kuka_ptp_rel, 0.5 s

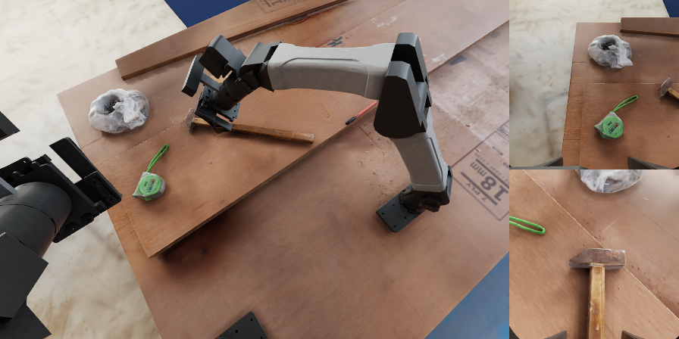R joints 31 135 117 -36 -10 -12, 476 7 52, 41 45 -79, 73 -68 -2, 60. L joints 0 75 80 -48 -1 -1, 340 303 246, 74 2 -67, 2 -100 0, 74. Camera 120 132 584, 31 -21 -93, -56 -83 0

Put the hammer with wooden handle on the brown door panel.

R: PTP_REL {A1 0.55, A2 4.56, A3 3.85, A4 1.01, A5 0.61, A6 0.68}
R: GRIP(62.2)
